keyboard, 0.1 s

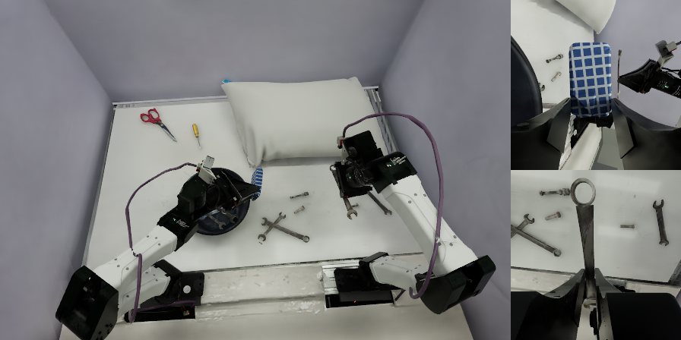R 256 775 340, -9 93 36, 98 1 21, 14. L -20 785 349, 74 26 62, 33 -94 0, 52. Camera 969, -1 88 47, 100 1 0

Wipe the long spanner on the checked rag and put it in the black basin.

R> a12 r6 s1 q3 x14 L> d14 r1 s6 e2 x41
